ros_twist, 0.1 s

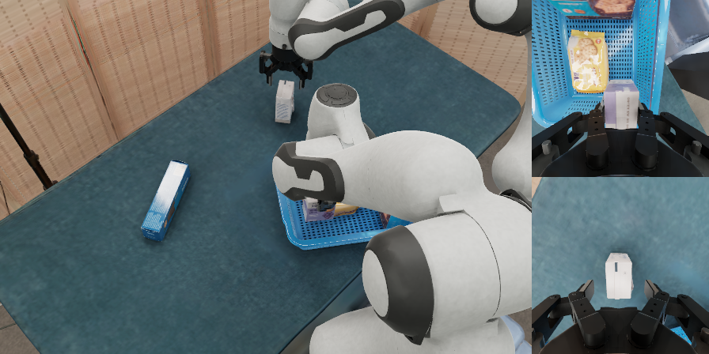R 645 -158 130, -1 0 -100, -80 -60 1, 73. L 318 56 175, 0 0 -100, -83 56 0, 38. Camera -54 565 1174, 41 -38 -83, -68 -73 0

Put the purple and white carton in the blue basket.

right_twist: {linear: {x: 0.004, y: 0.000, z: -0.114}, angular: {x: 0.00, y: 0.00, z: 0.00}}
right_gripper: {position: 0.073}
left_twist: {linear: {x: -0.005, y: -0.002, z: -0.193}, angular: {x: 0.00, y: 0.00, z: 0.00}}
left_gripper: {position: 0.027}
